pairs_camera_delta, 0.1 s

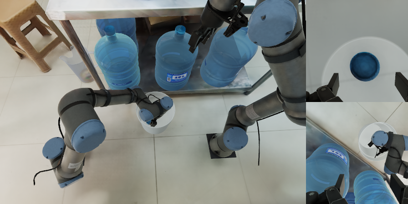R 173 -216 621, -14 41 90, -72 58 -37, 68. L -12 121 1166, -30 38 87, 9 -90 43, 83. Camera 1181, 0 -43 -90

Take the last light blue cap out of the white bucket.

R: position x=+0 y=+0 z=+0 grip=-1 | L: position x=-5 y=+7 z=+16 rotation rx=+0.0 ry=-0.1 rz=+0.0 grip=-11
